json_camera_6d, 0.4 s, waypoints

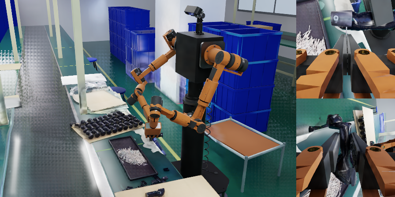R 59 205 1756, 37 72 -58, -5 -61 -79, 16. L 16 229 1719, -5 47 88, 100 -1 6, 0. Camera 915, 0 -94 -34
{"right": {"position": [0.059, 0.205, 1.756], "rotation": [0.928, -0.321, 0.187, -0.052, -0.612, -0.789], "gripper": 0.016}, "left": {"position": [0.016, 0.229, 1.719], "rotation": [-0.039, -0.880, 0.473, 0.998, -0.010, 0.064], "gripper": 0.000}}

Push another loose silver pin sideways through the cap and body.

{"right": {"position": [0.058, 0.207, 1.758], "rotation": [0.929, -0.314, 0.193, -0.043, -0.614, -0.788], "gripper": 0.000}, "left": {"position": [0.016, 0.221, 1.726], "rotation": [-0.038, -0.881, 0.472, 0.999, -0.031, 0.024], "gripper": 0.000}}
